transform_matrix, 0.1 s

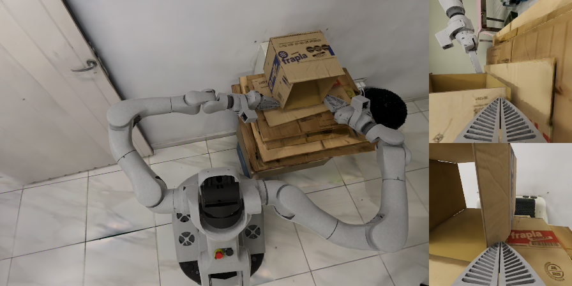R 429 -528 894, 90 28 -33, 30 -96 0, 0. L 418 -304 887, 14 -93 -33, -5 33 -94, 0. Camera -195 30 1735, 46 -3 -89, -8 -100 -1
right matrix: 0.313 0.296 0.902 0.429 0.098 -0.955 0.280 -0.528 0.945 0.001 -0.328 0.894; gripper: 0.000
left matrix: -0.989 -0.049 0.138 0.418 -0.147 0.326 -0.934 -0.304 0.001 -0.944 -0.329 0.887; gripper: 0.000

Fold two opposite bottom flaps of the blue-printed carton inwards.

right matrix: 0.307 0.271 0.912 0.428 0.090 -0.962 0.256 -0.515 0.948 0.003 -0.320 0.894
left matrix: -0.987 -0.056 0.152 0.419 -0.162 0.317 -0.935 -0.317 0.005 -0.947 -0.322 0.885; gripper: 0.001
